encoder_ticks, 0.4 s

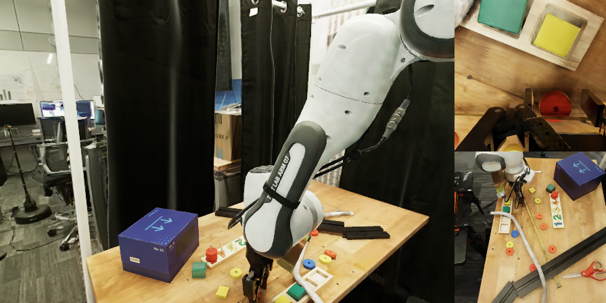R joints 15 22 -7 -140 9 163 -15, 483 49 17, 1 0 -100, -25 97 0, 52. Camera 143 480 537, 70 -67 -24, -70 -71 -2
2213,2297,1963,453,2148,3906,1875,52

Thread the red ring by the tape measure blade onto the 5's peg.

2198,2307,1976,464,2152,3901,1862,28
